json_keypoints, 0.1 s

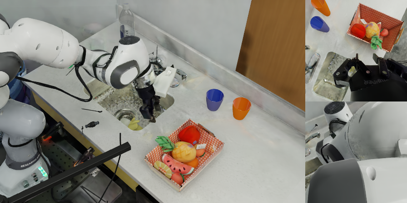R 416 -277 173, 8 -28 -96, -92 -39 4, 58. Camera -265 -872 1288, 49 44 -75, 67 -74 0
{"arm": {"points": [406.2, -243.3, 288.1, 451.7, -261.9, 171.9, 379.6, -292.1, 174.8]}}

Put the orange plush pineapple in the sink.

{"arm": {"points": [358.7, -281.7, 288.4, 415.4, -306.5, 178.5, 345.5, -340.2, 177.4]}}
